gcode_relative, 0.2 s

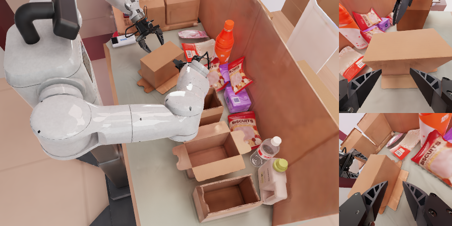R 438 212 141, 12 74 -66, 67 -55 -49, 38. L 355 408 120, 36 -62 -70, -90 -43 -8, 82. Camera 159 -496 993, 15 49 -86, 96 -28 0

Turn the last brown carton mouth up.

T1 G91 G1 X-0.7 Y9.0 Z-7.3 A0.0 B-0.1 C-0.3 S38.9
T2 G91 G1 X0.0 Y0.0 Z0.0 A0.0 B0.0 C0.0 S82.4
